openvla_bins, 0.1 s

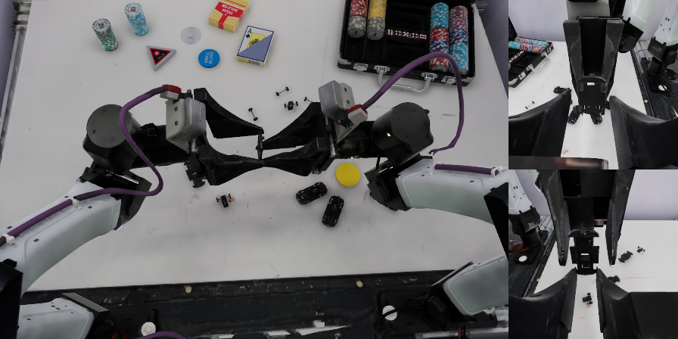R 19 -27 651, -99 4 -16, -9 -92 38, 26. L 1 -37 628, 99 -11 -4, 9 92 -37, 47. Camera 803, 0 -37 -93

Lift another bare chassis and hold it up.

128 127 128 129 128 129 47 128 128 128 128 128 128 6
